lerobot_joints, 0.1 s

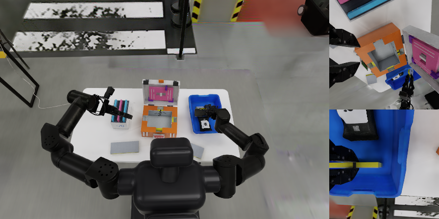R joints -40 -52 60 -90 20 29 33, 581 -327 69, 62 2 -79, 79 3 62, 13. L joints -73 63 -68 -87 86 71 -35, 441 216 228, 2 -70 -71, -48 -63 61, 35. Camera -129 30 1339, 49 -3 -87, -3 -100 2
{"right_j1.pos": -40.4, "right_j2.pos": -52.4, "right_j3.pos": 60.3, "right_j4.pos": -90.3, "right_j5.pos": 20.1, "right_j6.pos": 29.3, "right_j7.pos": 32.6, "right_grip.pos": 13, "left_j1.pos": -72.7, "left_j2.pos": 62.7, "left_j3.pos": -67.7, "left_j4.pos": -87.3, "left_j5.pos": 85.7, "left_j6.pos": 71.4, "left_j7.pos": -34.7, "left_grip.pos": 34}

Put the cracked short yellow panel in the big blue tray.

{"right_j1.pos": -40.5, "right_j2.pos": -52.3, "right_j3.pos": 60.4, "right_j4.pos": -90.2, "right_j5.pos": 20.0, "right_j6.pos": 29.2, "right_j7.pos": 33.1, "right_grip.pos": 26, "left_j1.pos": -72.7, "left_j2.pos": 62.7, "left_j3.pos": -67.7, "left_j4.pos": -87.3, "left_j5.pos": 85.7, "left_j6.pos": 71.4, "left_j7.pos": -34.7, "left_grip.pos": 33}
